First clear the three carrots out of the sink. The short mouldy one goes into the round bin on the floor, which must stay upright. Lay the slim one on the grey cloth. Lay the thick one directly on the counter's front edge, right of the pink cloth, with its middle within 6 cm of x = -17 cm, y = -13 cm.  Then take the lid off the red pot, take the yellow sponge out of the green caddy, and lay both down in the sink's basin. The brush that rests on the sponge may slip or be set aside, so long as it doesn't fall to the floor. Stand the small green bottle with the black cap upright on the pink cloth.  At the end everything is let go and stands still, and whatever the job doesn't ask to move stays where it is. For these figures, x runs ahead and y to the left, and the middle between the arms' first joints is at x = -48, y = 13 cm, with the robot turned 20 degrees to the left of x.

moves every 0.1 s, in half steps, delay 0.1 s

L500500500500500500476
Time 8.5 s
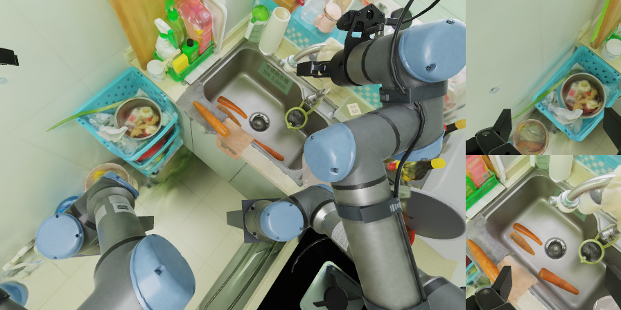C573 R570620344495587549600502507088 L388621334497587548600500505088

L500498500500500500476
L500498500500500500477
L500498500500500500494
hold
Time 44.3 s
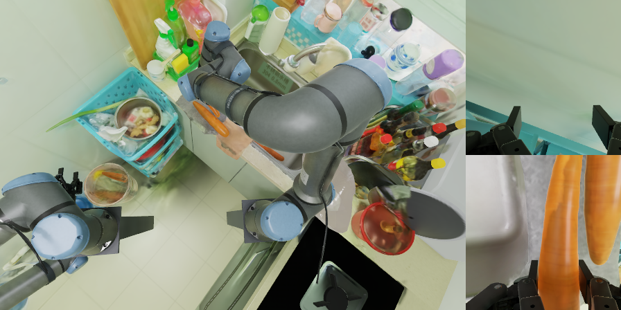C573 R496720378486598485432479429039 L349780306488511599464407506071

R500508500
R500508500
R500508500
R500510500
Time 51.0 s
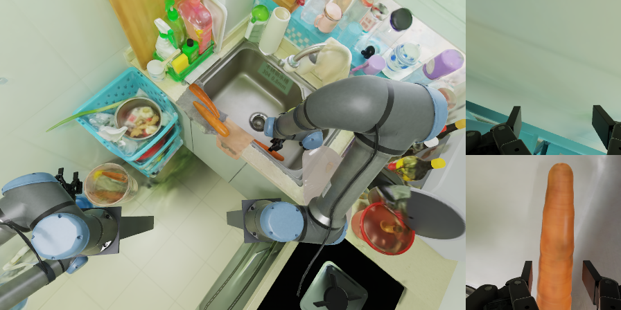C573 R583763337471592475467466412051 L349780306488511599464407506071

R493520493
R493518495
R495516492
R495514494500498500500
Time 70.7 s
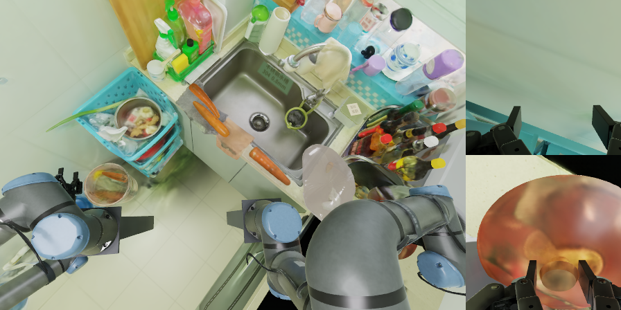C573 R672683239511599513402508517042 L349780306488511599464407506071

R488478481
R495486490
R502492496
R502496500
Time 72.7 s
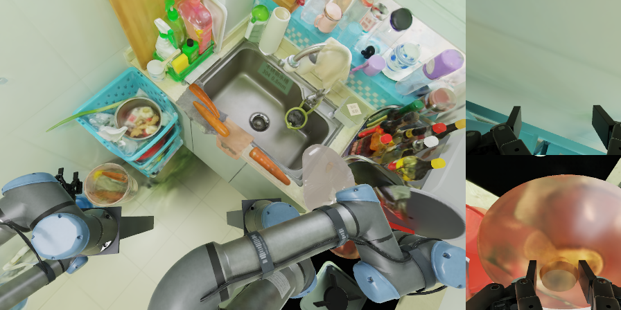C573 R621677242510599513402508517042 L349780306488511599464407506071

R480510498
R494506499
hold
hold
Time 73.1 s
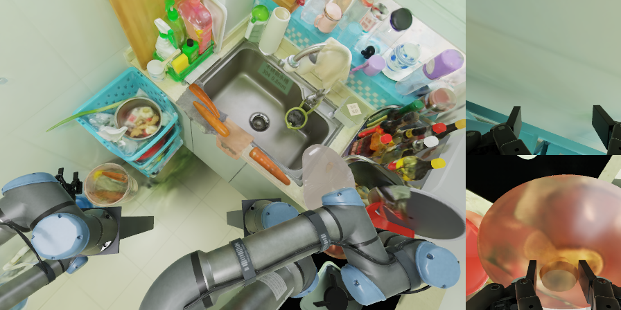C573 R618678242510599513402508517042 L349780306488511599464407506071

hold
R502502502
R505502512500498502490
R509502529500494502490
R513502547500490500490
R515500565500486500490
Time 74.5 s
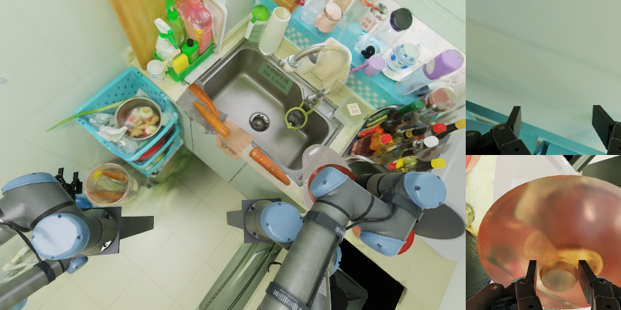C573 R616680284505599513401506488042 L349780306488511599464407506071

R431504624502476500490
R420504615500476500490
R411504604500476500490
R403506593500476500490
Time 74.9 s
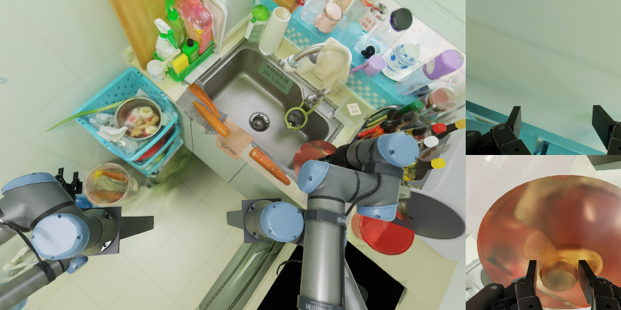C573 R602681305502599514404506473042 L349780306488511599464407506071

R402504581502478500490
R403502567502482502490
R409504552500484502490
R418504541500486500490
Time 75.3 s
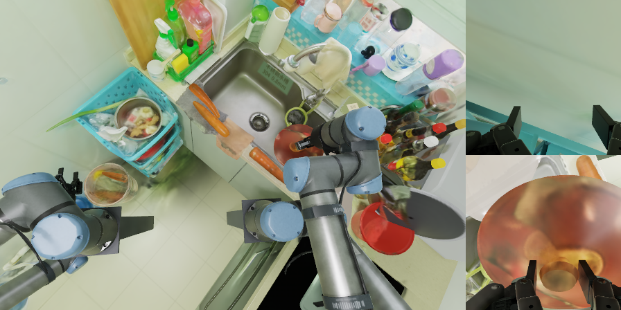C573 R583682319500599515409506460042 L349780306488511599464407506071

R431502532502488500490
R448500524502490500490
R469500513500494500490
R487502505
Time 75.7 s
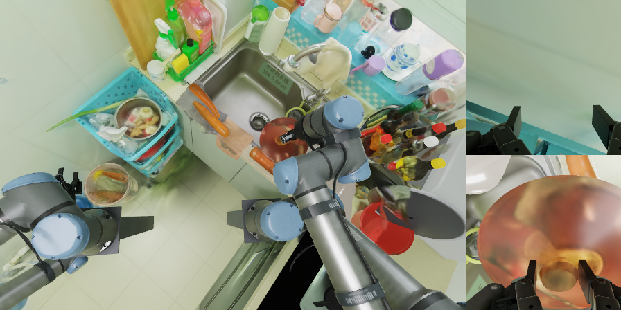C573 R574682323499599515411506455042 L349780306488511599464407506071

R496498502
hold
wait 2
R499500506
R496500517500506500490
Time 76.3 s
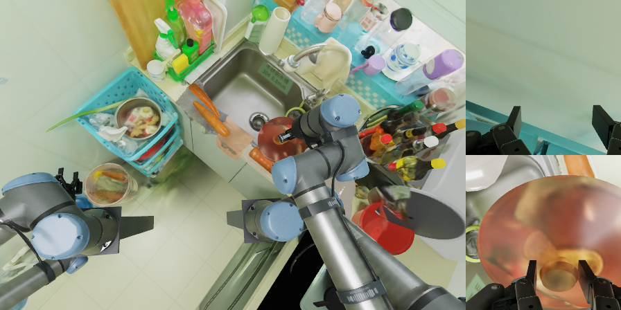C573 R574682323499599515411506455042 L349780306488511599464407506071

R490502537500512500490
R484506556500520500490
R478512577498524500490
R474522591498530500490
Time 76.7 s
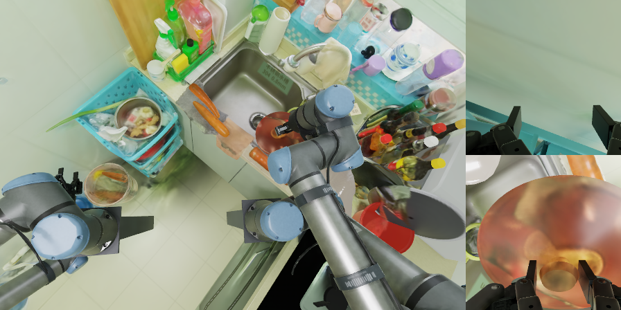C573 R571684334501599514406506467042 L349780306488511599464407506071

R467534606498536500490
R464548614498540500490
R459564621498542500490
R459582625498542498490
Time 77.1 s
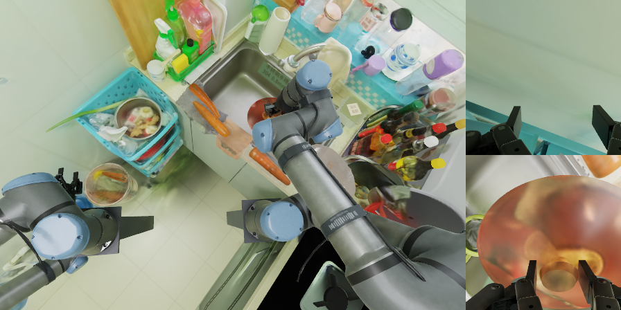C573 R565691352504599513401505488042 L349780306488511599464407506071

R457600623500544498490
R459616621500546498490
R460632611500546498490
R465644600500544498490
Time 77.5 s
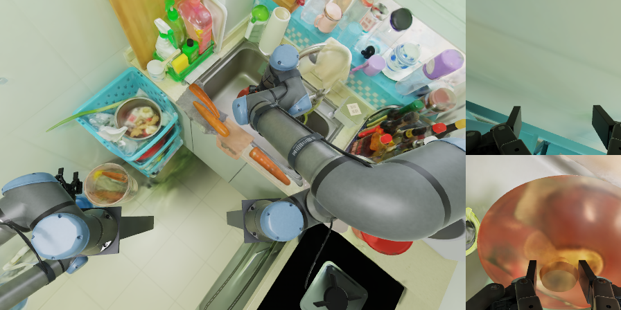C573 R558711374508599510402507516043 L349780306488511599464407506071

R469650586502542498490
R474652573502540498490
R478650559502538496490
R483642544502534496490
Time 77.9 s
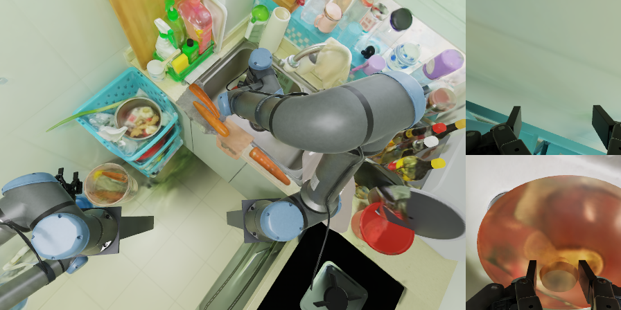C573 R553739388513599508409508541043 L349780306488511599464407506071

R487626530502528498490
R492606519502522500490
R495580513502516500490
R497550506502512498490
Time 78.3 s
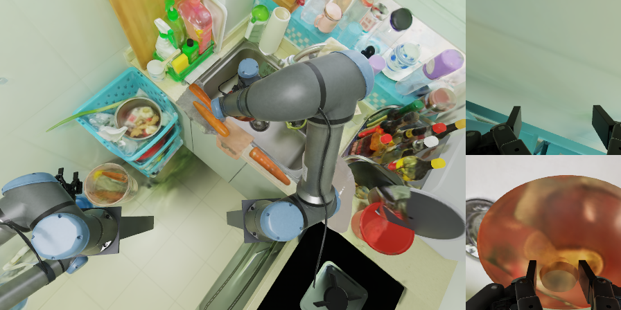C573 R551759393515599507417508555043 L349780306488511599464407506071

R498520502
R500504500
R500500502
hold
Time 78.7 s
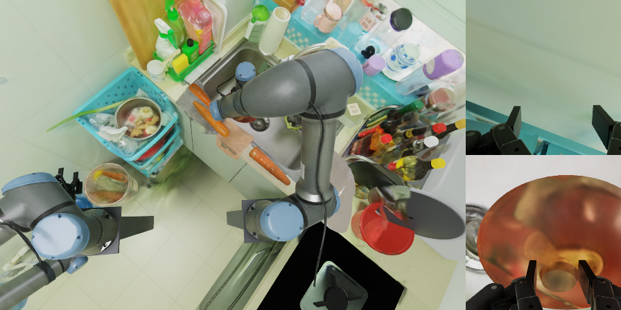C573 R551762393516598507418509557043 L349780306488511599464407506071

hold
hold
R500506498
R500508498
R500510500
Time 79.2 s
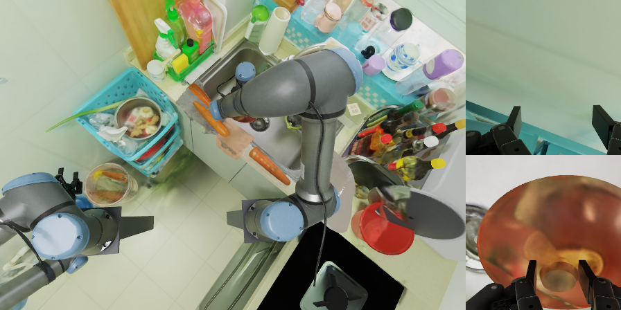C573 R551762393516598507418509557043 L349780306488511599464407506071

R500510500
R500510500
R500506502
R500504502
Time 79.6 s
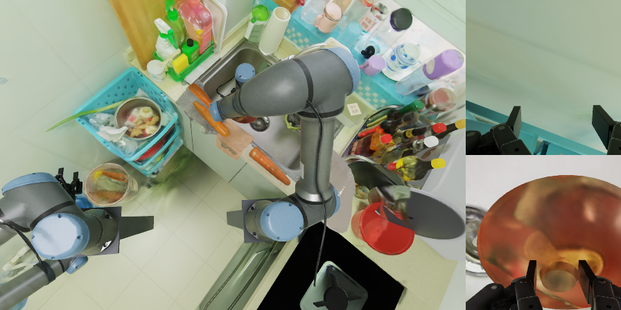C573 R551764393516598507418509557043 L349780306488511599464407506071

R500504502
R498506500
R498506500
R498506500
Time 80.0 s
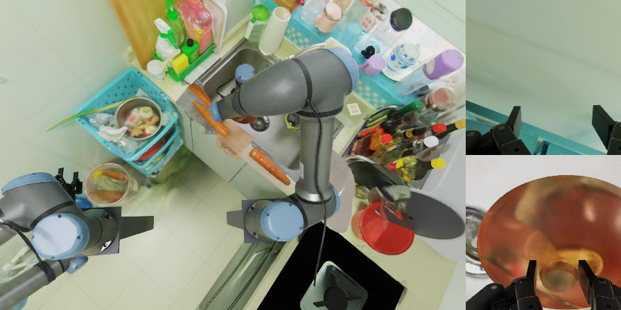C573 R551765393516598507418509557043 L349780306488511599464407506071

R498504502
R498504502
R498504502
R500506500
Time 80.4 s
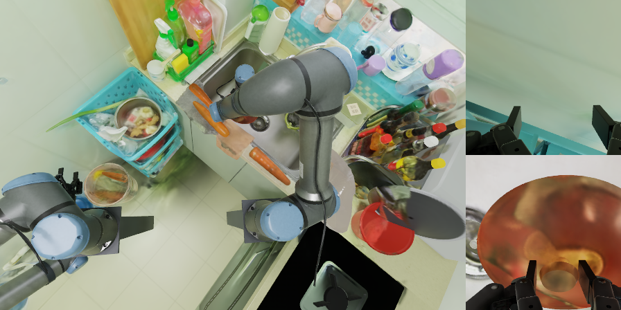C573 R551766393516598507418509557043 L349780306488511599464407506071

R500506500
R500506502
R500504500
hold
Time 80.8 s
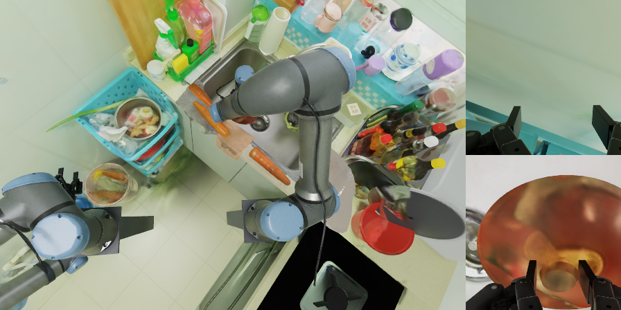C573 R551767393516598507418509557043 L349780306488511599464407506071

hold
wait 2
R498500500500500500515
R498500500500500500515
R498498500500500500515
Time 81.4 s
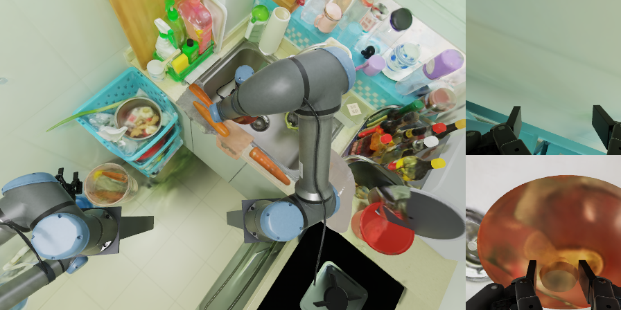C573 R551767393516598507418509557053 L349780306488511599464407506071

R500498500500500500510
R500486500
R500474502
R500472502
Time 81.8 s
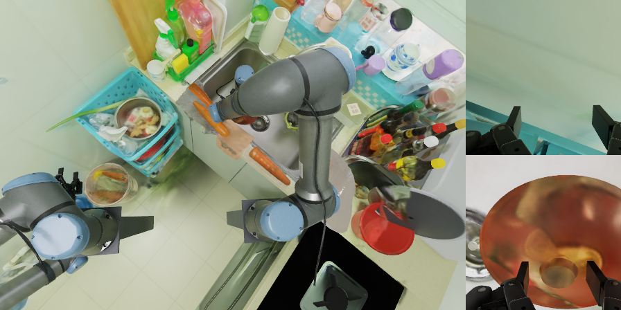C573 R551765393516598507418509557058 L349780306488511599464407506071

R500472500
R500470500
R500472500
R500484500
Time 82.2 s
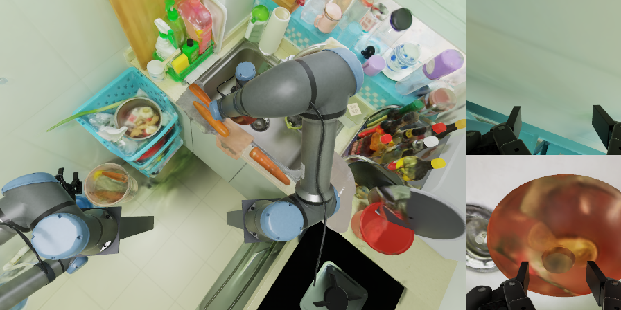C573 R551760393516598507418509557058 L349780306488511599464407506071

R500494500
hold
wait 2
R494492503500496500500
R477470507502486500500
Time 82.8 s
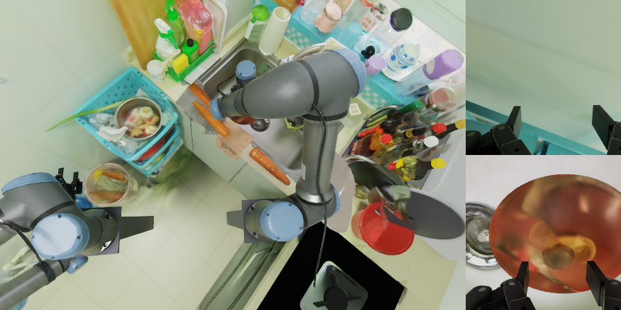C573 R551759393516598507418509557058 L349780306488511599464407506071

R451440513502470500500
R426404518504456498500
R405378514506444495500
R386352510507434493500
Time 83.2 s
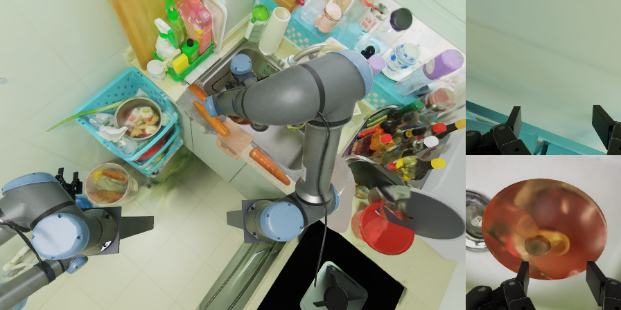C573 R539744396515598513407509536058 L349780306488511599464407506071

R377336497507426491500
R372322484509420489500
R372312468511416489500
R378308451511414489500
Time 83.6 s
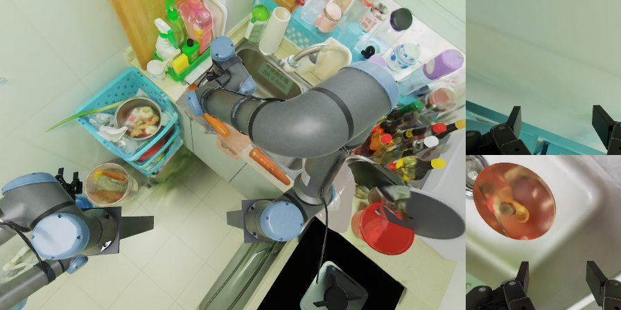C573 R513709392511596527403516481058 L349780306488511599464407506071

R389312438511416487500
R404320428511418487500
R419334424513424487500
R437350422513430487500
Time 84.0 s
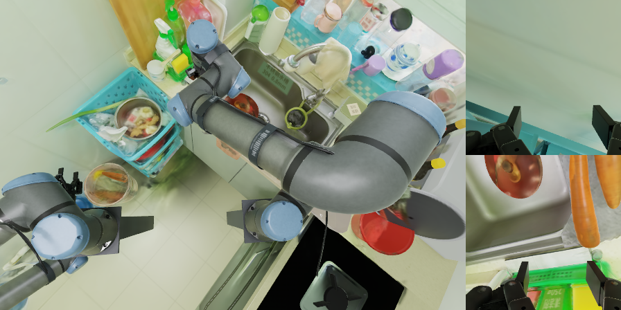C573 R498680381503593535422525442058 L349780306488511599464407506071

R452372427513440489500
R467396437509450489500
R479424452507462493500
R489454471506476495500
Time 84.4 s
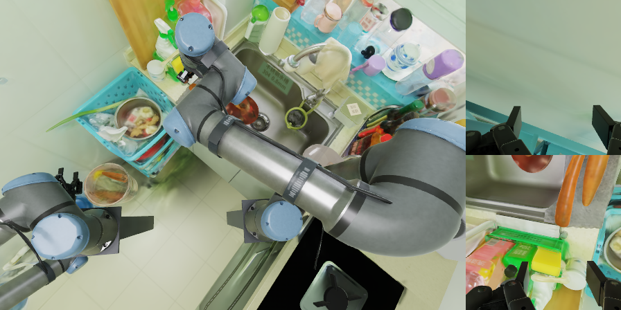C573 R491660369497591541448534422058 L349780306488511599464407506071

R495480487502490498500
R500496496
hold
hold
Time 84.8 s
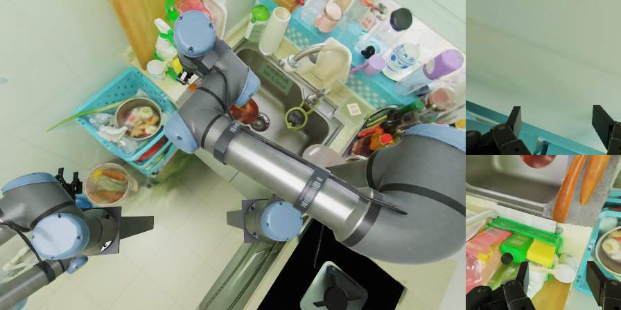C573 R490657367496591542451535420058 L349780306488511599464407506071

hold
R496506504502496496500
R490518517502488482500
R479536532502474462500
R469554548500462442500
R460570557498450426500
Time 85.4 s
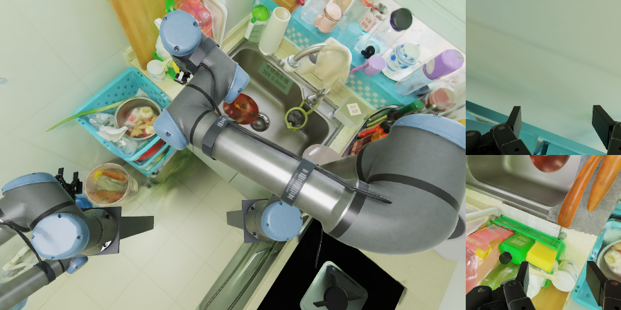C573 R486664373512589543477545414058 L349780306488511599464407506071

R453578563495442416500
R445582564490436409500
R438584563488434407500
R434584557484434407500
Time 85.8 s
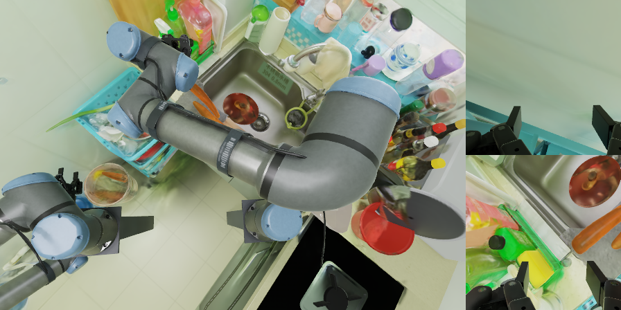C573 R477677383539579548529539413058 L349780306488511599464407506071

R433578549483440415500
R438568539484450425500
R451556527488462441500
R468538518492476463500
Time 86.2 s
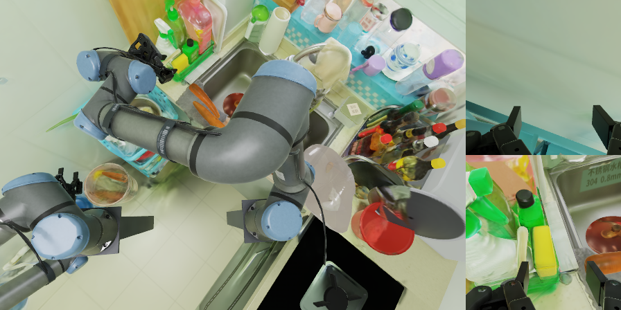C573 R466690391555560557568506427058 L349780306488511599464407506071

R485518508496488484500
R496504502
hold
hold
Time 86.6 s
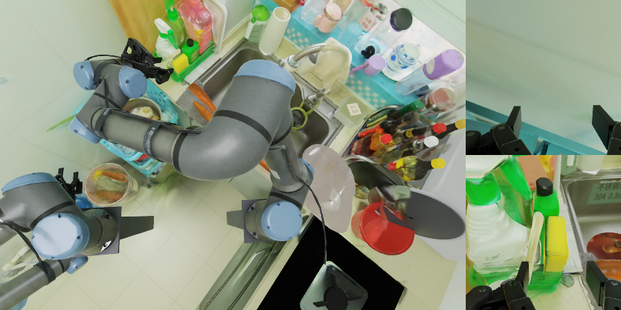C573 R464692392557558559572500431058 L349780306488511599464407506071

hold
R507504505500500500484
R513510511500500500484
R515514512500500500485
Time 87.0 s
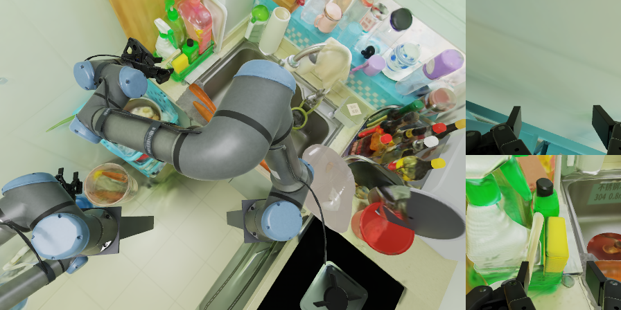C573 R465693393556558559572500431043 L349780306488511599464407506071

R513514511
R511514511
R511514511
R511514511
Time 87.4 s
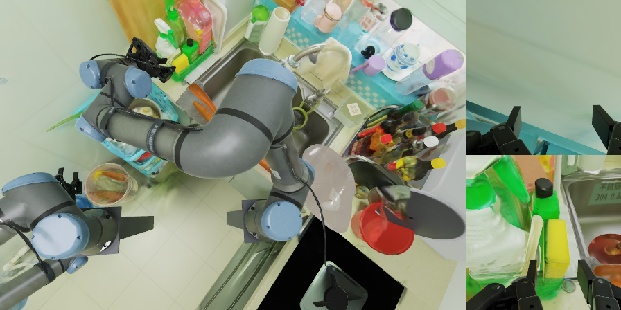C573 R468695395556558559572500431042 L349780306488511599464407506071

R509512509
R509512509
R509512507
R509512507
